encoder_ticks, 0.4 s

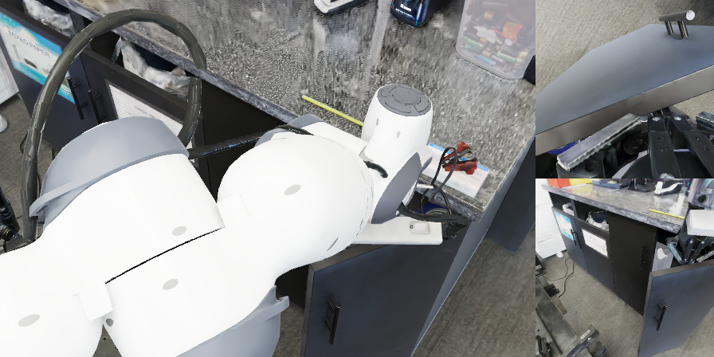R joints -45 50 37 -97 -38 136 -32, 652 -144 -59, 1 3 -100, -64 77 1, 0. Camera 109 -378 822, 48 40 -78, 64 -77 0
1532,2619,2467,943,1618,3594,1680,0

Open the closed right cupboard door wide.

1487,2612,2467,940,1590,3572,1527,0
